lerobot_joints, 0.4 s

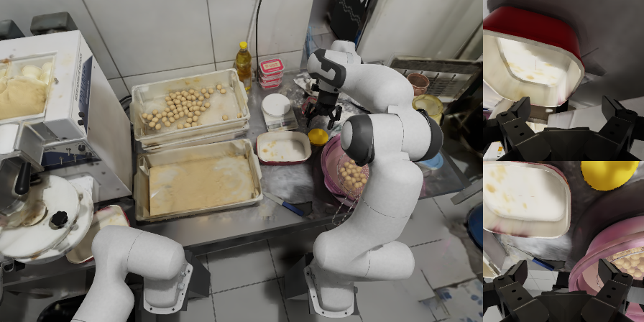R joints -7 29 6 -93 5 90 -52, 536 -287 192, -52 14 -84, 4 -98 -19, 85. L joints -13 -74 103 -127 34 104 -130, 114 694 107, 52 -54 -66, 64 76 -12, 85. Camera -138 8 1116, 48 2 -88, 2 -100 -1
{"right_j1.pos": -6.8, "right_j2.pos": 28.7, "right_j3.pos": 6.4, "right_j4.pos": -92.8, "right_j5.pos": 4.7, "right_j6.pos": 89.5, "right_j7.pos": -52.0, "right_grip.pos": 100, "left_j1.pos": -13.4, "left_j2.pos": -73.7, "left_j3.pos": 102.9, "left_j4.pos": -126.7, "left_j5.pos": 33.5, "left_j6.pos": 103.7, "left_j7.pos": -129.7, "left_grip.pos": 100}

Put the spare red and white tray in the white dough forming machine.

{"done": true}
